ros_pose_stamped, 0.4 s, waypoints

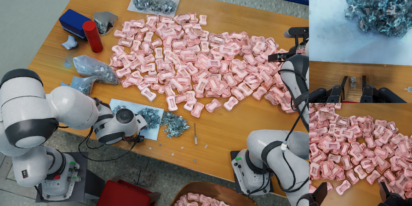R 348 -530 407, 47 1 -88, 1 -100 0, 90. L 127 122 14, 0 0 -100, -19 -98 0, 28. Camera -227 12 1225, 43 -1 -90, -3 -100 0
right_pose: {position: {x: 0.3481, y: -0.5301, z: 0.4074}, orientation: {x: -0.970, y: -0.006, z: -0.242, w: 0.002}}
right_gripper: {position: 0.0896}
left_pose: {position: {x: 0.1266, y: 0.1220, z: 0.0137}, orientation: {x: 0.995, y: -0.096, z: -0.001, w: 0.000}}
left_gripper: {position: 0.0278}

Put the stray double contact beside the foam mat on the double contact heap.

left_pose: {position: {x: 0.1266, y: 0.1216, z: 0.0137}, orientation: {x: 0.995, y: -0.095, z: -0.001, w: 0.001}}
left_gripper: {position: 0.0000}
